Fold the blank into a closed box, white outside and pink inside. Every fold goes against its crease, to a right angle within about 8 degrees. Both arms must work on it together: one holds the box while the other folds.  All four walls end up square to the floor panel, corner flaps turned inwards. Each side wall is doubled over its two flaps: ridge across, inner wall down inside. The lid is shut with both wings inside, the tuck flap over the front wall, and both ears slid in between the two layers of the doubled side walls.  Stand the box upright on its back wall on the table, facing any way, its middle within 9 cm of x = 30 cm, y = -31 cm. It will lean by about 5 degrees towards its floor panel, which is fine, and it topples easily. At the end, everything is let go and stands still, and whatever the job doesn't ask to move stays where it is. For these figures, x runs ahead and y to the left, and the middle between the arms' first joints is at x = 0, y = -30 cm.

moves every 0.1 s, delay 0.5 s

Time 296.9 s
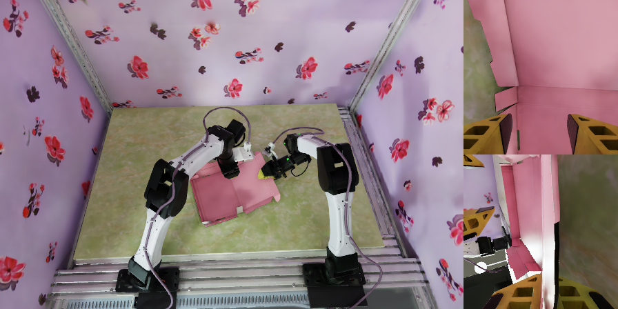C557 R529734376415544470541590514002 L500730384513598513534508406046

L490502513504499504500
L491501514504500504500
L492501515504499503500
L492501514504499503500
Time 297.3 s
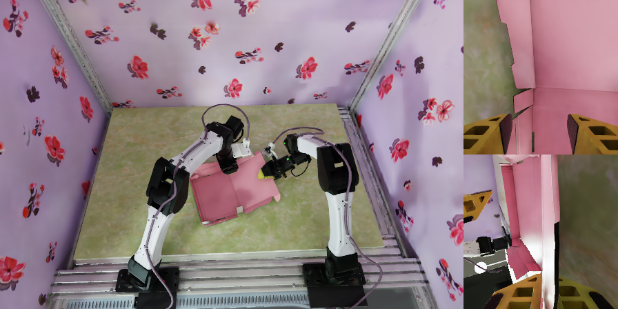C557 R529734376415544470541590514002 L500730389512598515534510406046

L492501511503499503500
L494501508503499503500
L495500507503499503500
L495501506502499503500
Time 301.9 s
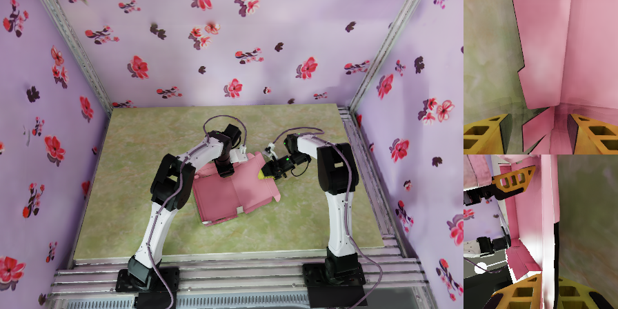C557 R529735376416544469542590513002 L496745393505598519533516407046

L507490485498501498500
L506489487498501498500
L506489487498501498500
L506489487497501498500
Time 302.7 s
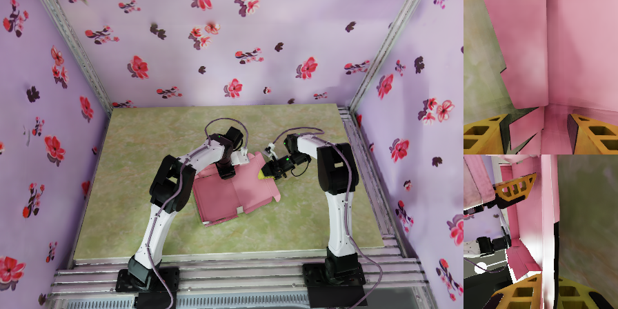C557 R529735376416544469542590514002 L497745391504598520533518407046

L500492501
R501502500 L500494503
R502503500 L500495505
R501503500 L500496505
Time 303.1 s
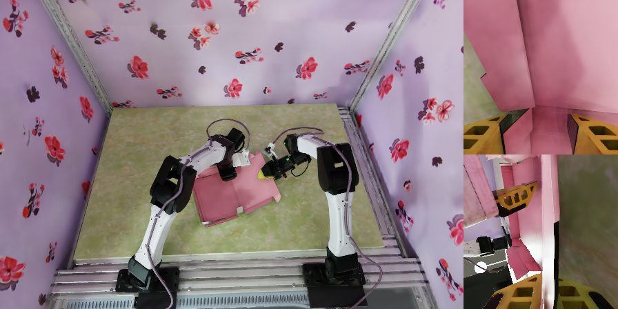C557 R529734376415544469541590514002 L498744387505598517532515406046

R501503500 L500497505
R501503500 L500498505
R501502500 L501498504
R501503500 L501498504
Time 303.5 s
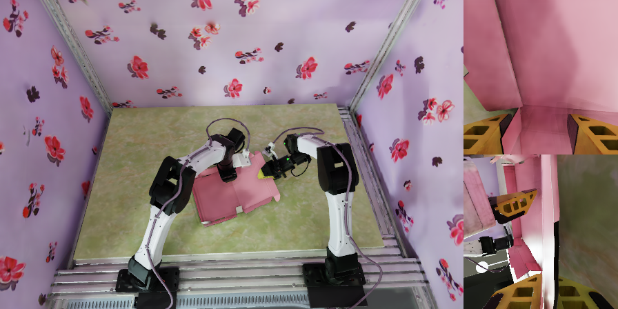C557 R528734376415543470540590514002 L498743386506599516532513406046

R501502500 L501498503
R501502500 L501498504
R501502500 L501498503
R501502500 L501498503
R501502500 L501498502
R501502500 L501498502
R501502500 L501498502
L501498502
L501498502
L501498502
L500499502
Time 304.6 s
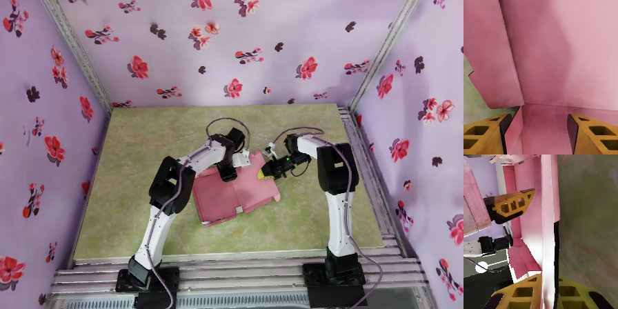C557 R529734376415543470541590514002 L498743386506599516532513406046

L500499502
hold
hold
L501500500
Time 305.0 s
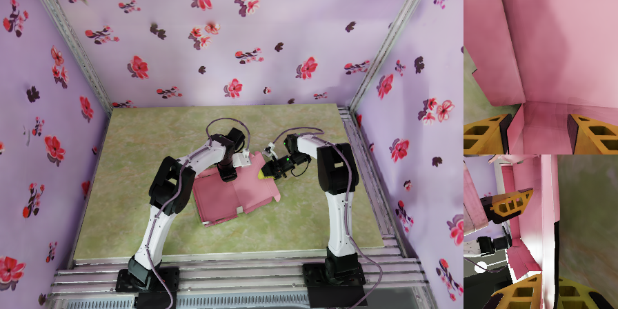C557 R529734376415544469541590514002 L499743386506598516532513406046

hold
L501500499
L500499499
L500499498
L500500498
L498500503
L496501508
L497492506
L496486502
L492485496497500503500
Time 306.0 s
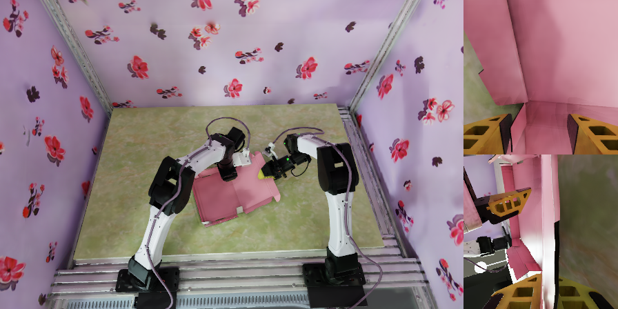C557 R529734376415544469541590514002 L499741387507598517532514406046

L490483492495500504500
L484487477492500502514
L479490464489500499514
L478497463489500499508
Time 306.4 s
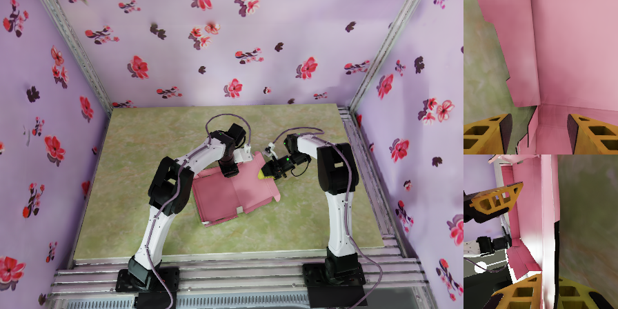C557 R529734376415544470541590514002 L501736390510597522533518407046

L477503457486501497500
L479509455485501496500
L482513458486502496500
L484514463489502496500
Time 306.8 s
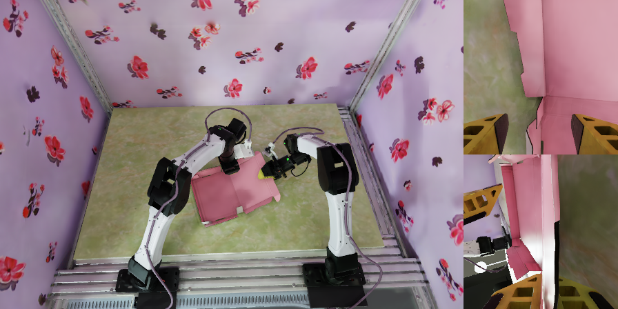C557 R529734376415544470541590514002 L500729388510597521533517407059

L486515469493502496500
L487517472494502497500
L492515481496501498500
L494514486497501497500
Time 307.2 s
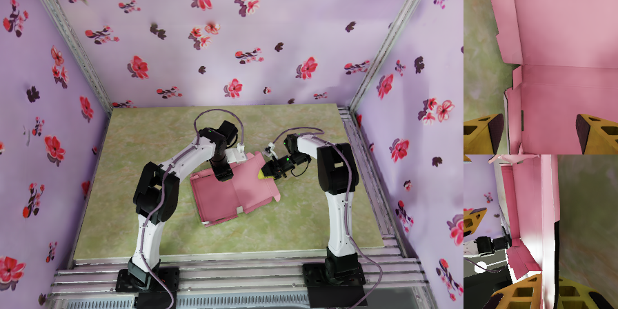C557 R529734376415544470541590514002 L493727377513598513534508406059

L494514486497501497500
L492515484496501498500
L493513485496501498500
L494513486496502498500
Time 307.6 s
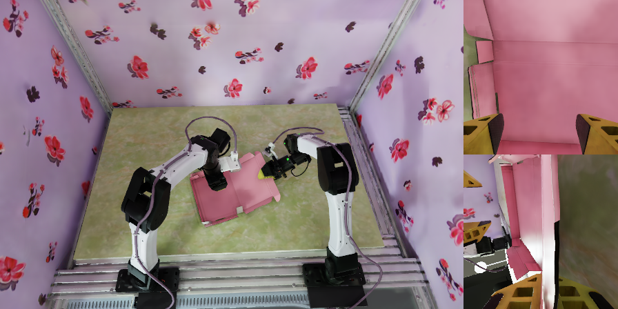C557 R529734376415544470541590514002 L489728369515598510534504406059

L493514485496502498500
L492514485496502499500
L493513487496501499500
L496512490496501499500
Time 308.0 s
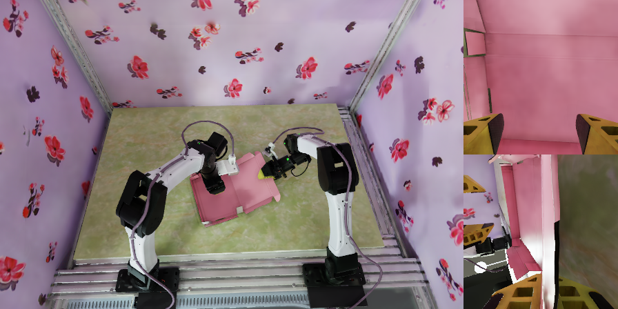C557 R529734376415544470541590514002 L488729367517598511534505406059

L497512491496501499500
L497512491495501499500
L496512490495501500500
L496512490495501500500
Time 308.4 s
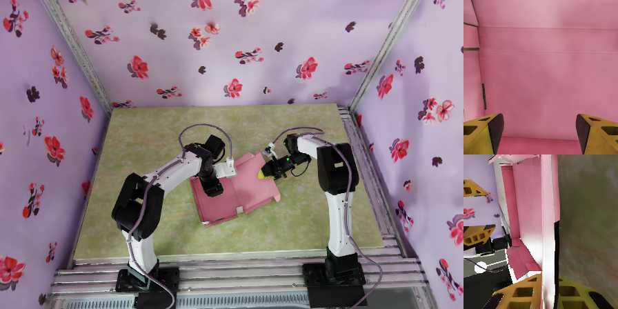C557 R529734376415544470541590514002 L487730365518598511534505406059

L497511492495501500500
L499507495497501500500
L500504497
L499504498
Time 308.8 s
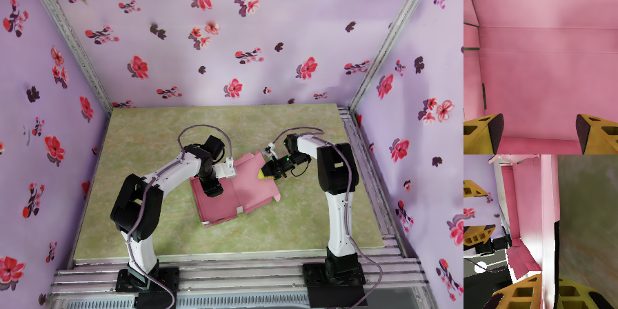C557 R529734376415544470541590514002 L487730365518598511534505406059

L499504498
L500503499
L500503499
L500502500
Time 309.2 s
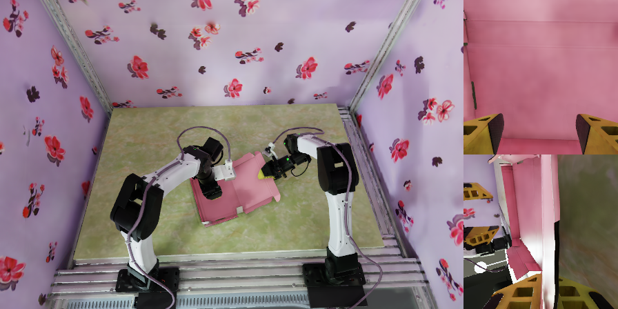C557 R529734376415544470541590514002 L486732363519598509533502406059

L500502500
L500502500
L500502500
L500502500
L500502500
hold
L500502500
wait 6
L499508500
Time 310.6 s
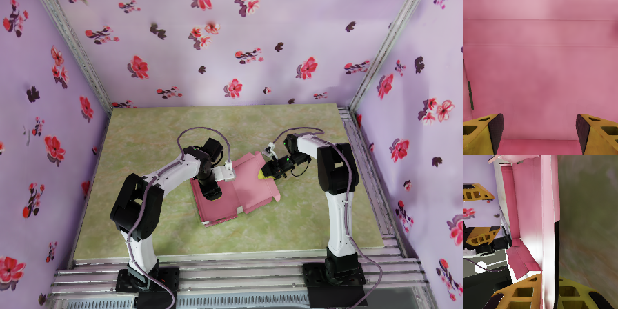C557 R529734376415544470541590514002 L486732363519598508533501406059

L498517500
L497523499
L497524499
L498519501
L500510504
L499508504
L499508503
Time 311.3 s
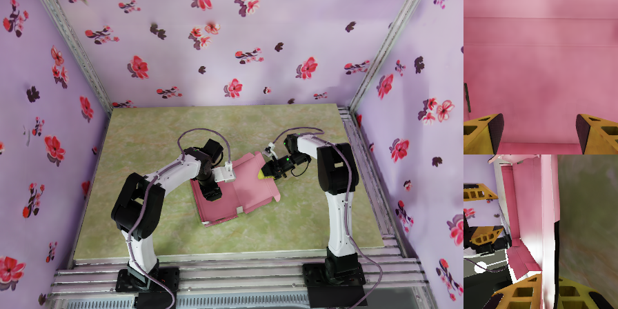C557 R529734376415544470541590514002 L486736362518598507533500406059

L497511501
L497512500
L497512501
L497510501
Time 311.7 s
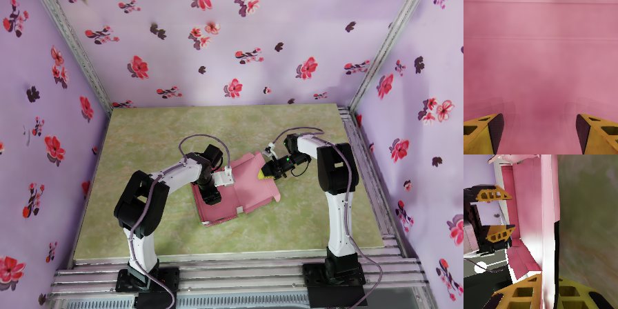C557 R529734376415544470541590514002 L486740362518598507533501406059

L497506501
L497504501
L497502502
L497502501
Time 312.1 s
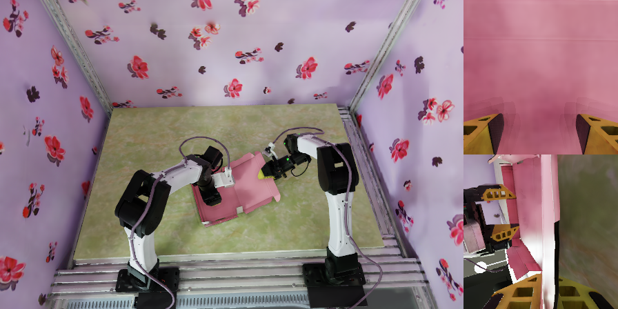C557 R529734376415544470541590514002 L485743362518598507533501406059

L497502501
L496502500
L497502500
L498502500
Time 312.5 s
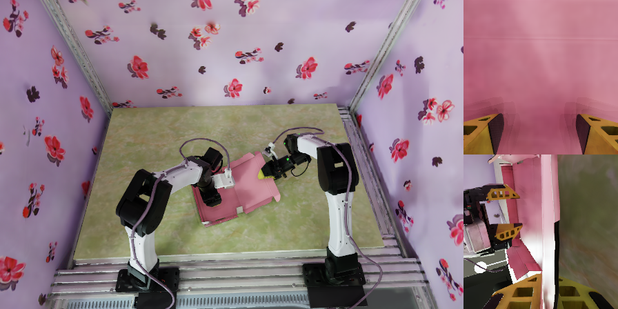C557 R529734376415544470541590514002 L486744362519598508533501406059

hold
hold
hold
L499502500
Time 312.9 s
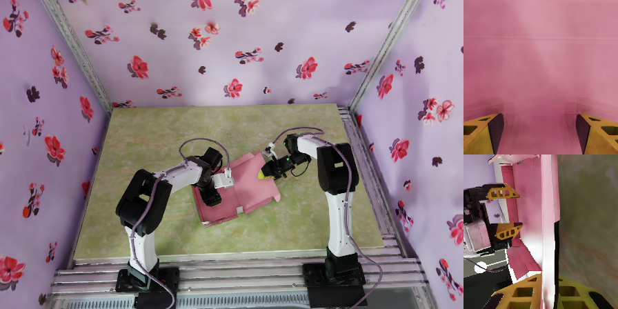C557 R529734376415544470541590514002 L485745362518598508533501406059

L499502500
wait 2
L500507500
L500509500
L500510500
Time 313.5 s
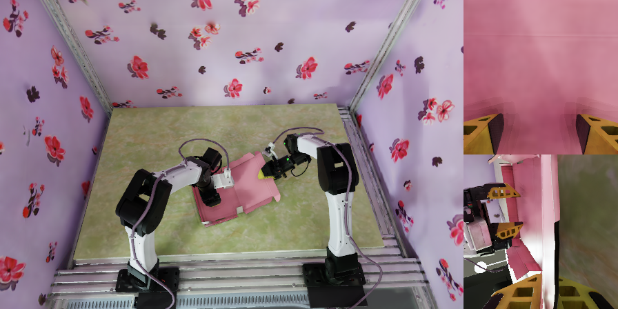C557 R529734376415544470541590514002 L485745362519598508533501406059

L500510500
L500509500
L500510500
L500510500
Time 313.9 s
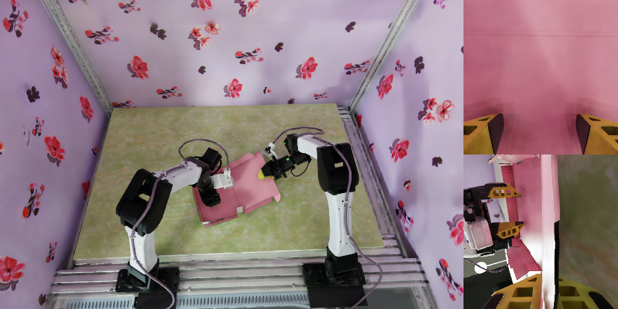C557 R529735376416544469542590513002 L485746362519598508533501406059

L500510500
L500510500
L500510500
L500511500
L500511500
L500511500
L500511500
L500511500
L500511500
R500498501500500502499 L500511500
R500496501500500504499 L500511500
R499494500500499504499 L500511500
R498491499499499504499 L500511500
R496489499499499503499 L500511500
R494488499 L499511500
R493487499 L499511500
R492485498 L499511500
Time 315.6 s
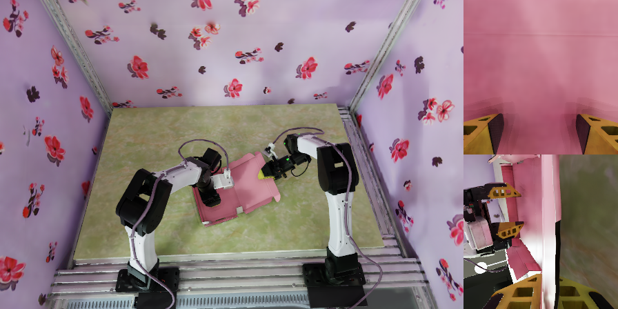C557 R529734376415544469541590514002 L485746362519598508533501406059

R489484497 L499511500
R487483497 L499511500
R484482496 L500511500
R482481495 L500511500
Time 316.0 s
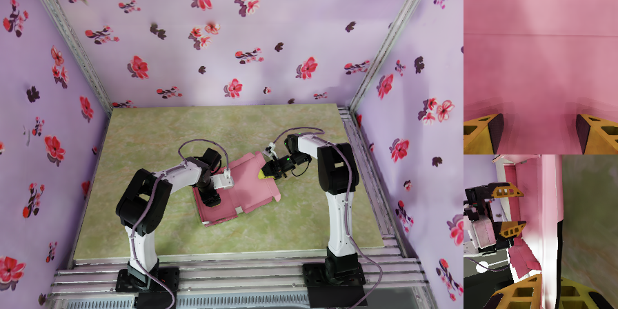C557 R529734376415543469541590514002 L485746362519598508533501406059

R482482495 L499510500
R480484494 L499510500
R479487494 L499510500
R480490494500500503499 L500510500
R482493495 L499510500
R486496497 L499509500
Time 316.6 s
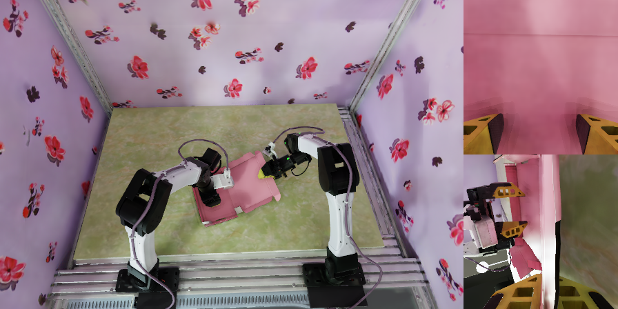C557 R528732376415543470541590513002 L485746362520598508533501406059

R491498498 L499510500
R494498499 L499510500
R494498499 L499509500
R496498500 L499509500
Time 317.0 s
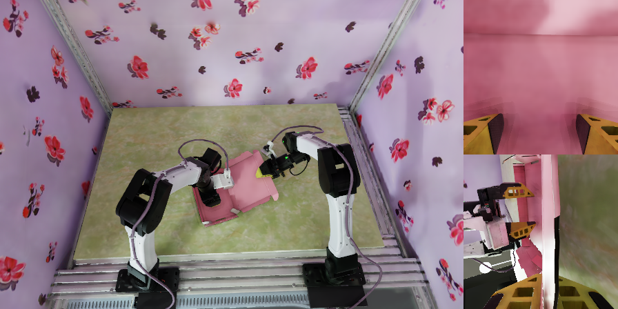C557 R525729374414540470539591512002 L485746362520598508533501406059

R497498500 L499509500
L499509500
L499509500
L499509499
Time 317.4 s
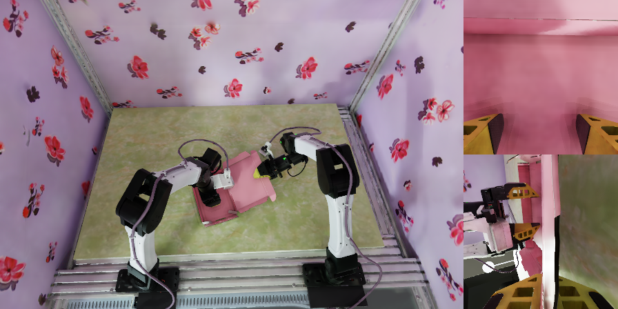C557 R523729374413540469538592512002 L485746362520598508533501406059

L499509499
L499509500
L499508500
L504504498499500501500
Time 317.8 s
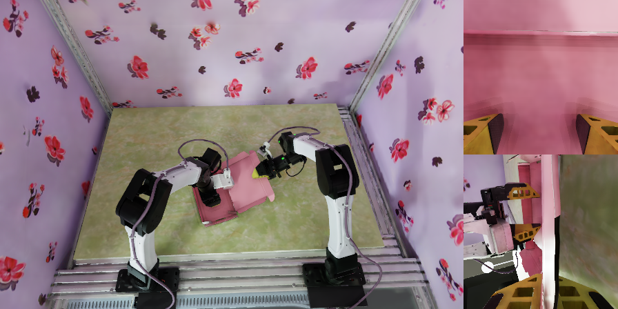C557 R522729374414541469539591512002 L485746362520598508533501406059

L508499496
L514499494498500502500
L517499493498500502500
L521500493498500502500
L516500494
L513500494498498502500
L512500494498498503500
L514500493498498503500
L515500493498499503500
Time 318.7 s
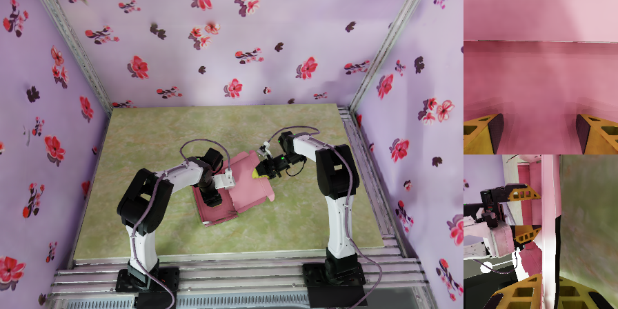C557 R522729374414541469539591513002 L488746362519598508532501405059

L514500493498499503500
L512500493498498503500
L509500494498498502500
L507500495498498502500
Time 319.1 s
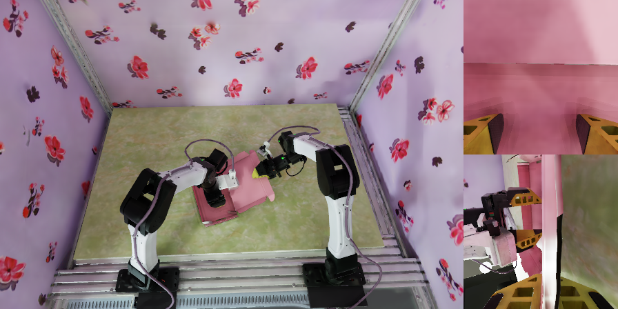C557 R522729374414542469539591513002 L490746361518598507532501405059

L505500495
L505500495
L505500495
L505500496
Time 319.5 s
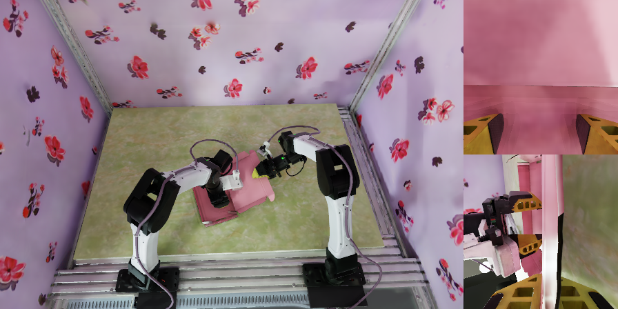C557 R522729374414541469539591514002 L493746361518598507532501405059

L503501496
L500500498
hold
hold
